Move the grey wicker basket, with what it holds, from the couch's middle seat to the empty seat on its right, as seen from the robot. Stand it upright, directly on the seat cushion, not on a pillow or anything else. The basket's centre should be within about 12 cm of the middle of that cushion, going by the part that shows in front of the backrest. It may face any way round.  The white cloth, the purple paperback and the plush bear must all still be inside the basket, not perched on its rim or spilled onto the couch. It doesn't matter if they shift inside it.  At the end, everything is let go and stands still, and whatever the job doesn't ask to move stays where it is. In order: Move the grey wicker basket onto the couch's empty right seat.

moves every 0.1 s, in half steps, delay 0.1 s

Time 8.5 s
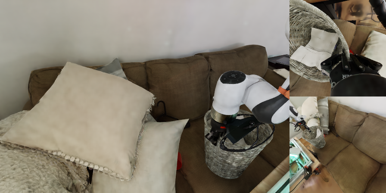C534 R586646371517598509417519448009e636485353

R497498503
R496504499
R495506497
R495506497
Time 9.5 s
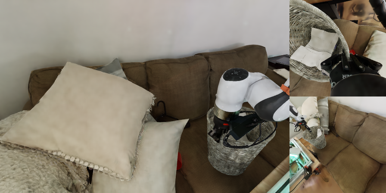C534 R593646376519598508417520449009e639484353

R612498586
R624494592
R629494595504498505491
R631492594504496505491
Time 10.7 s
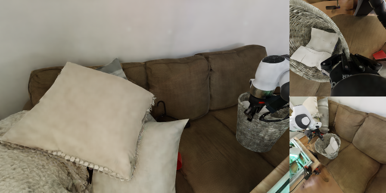C534 R649645414519598508416521450009e659483360

R627510608502496506492
R628514610
R628516612
R629516614
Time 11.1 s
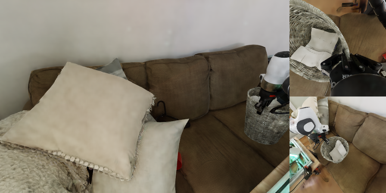C534 R671644429519598508416520449009e667485365

R628518616503496503491
R626518619505496503491
R623522616
R623526614
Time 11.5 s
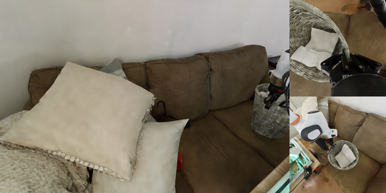C534 R688644442518598508416519449009e673489370

R613534604
R605540599
R588548585
R575556577
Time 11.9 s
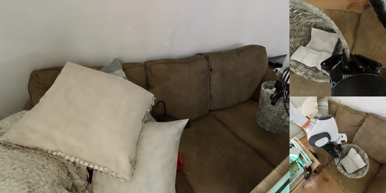C534 R705645454518598508416520449009e681494376

R556558564
R544560553
R530552541
R521544533
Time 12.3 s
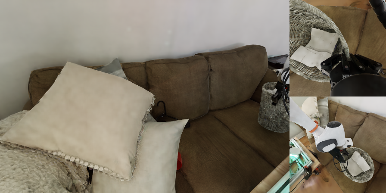C534 R713651460517598508416519449009e686500382

R517532526
R514524523
R512518519
R512516517
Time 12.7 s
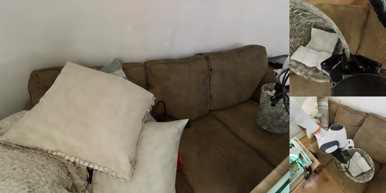C534 R714654462517598508416519448009e687503384

R511516515
R511516513
R511516513
R507512510
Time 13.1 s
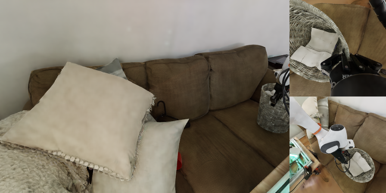C534 R714655463517598508416519448009e687504385

R505508509
R504502505
hold
R502496499
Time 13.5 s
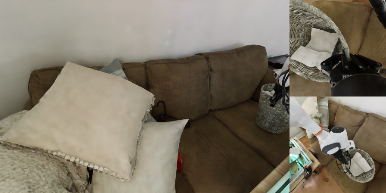C534 R715656464517598510416519448009e688506386

R501496497
R499496496
R499496496
R499502496
R499508496
R499512496
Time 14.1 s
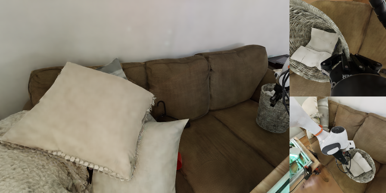C534 R715656464517598510417519449009e688506386

R497518497
R497522497
R497524499
R498526501
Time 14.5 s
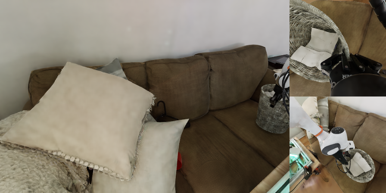C534 R715658464517598510417519448009e688507387

R499526503
R501524504
R501524504
R501524504
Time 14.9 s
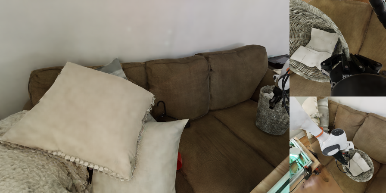C534 R715660463517598510417519447009e688508388

R500524506
R500528506
R500534506
R502536506
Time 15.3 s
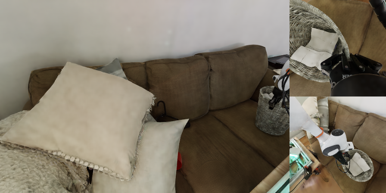C534 R715661463517598510418519447009e688509388

R502542506
R500500500500500500491
hold
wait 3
R500500500500502500540
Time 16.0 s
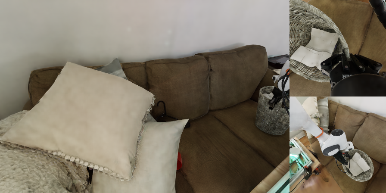C534 R715661463517598510418520446009e687509389

R499500498500502500540
R499500498500502500540
R492510488497504503540
R488514481495504504537
